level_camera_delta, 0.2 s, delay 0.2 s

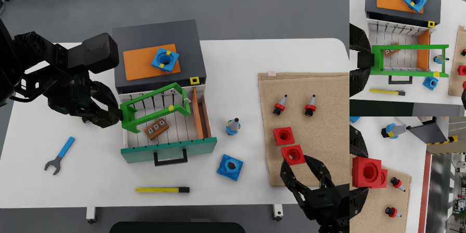R 327 756 189, -14 45 88, 99 -3 17, 52. L -141 561 248, 37 93 7, 17 0 -98, 26. Camera 850, -1 92 39, 100 1 0

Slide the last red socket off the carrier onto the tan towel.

R502525499502511504459 L500500500500500500474
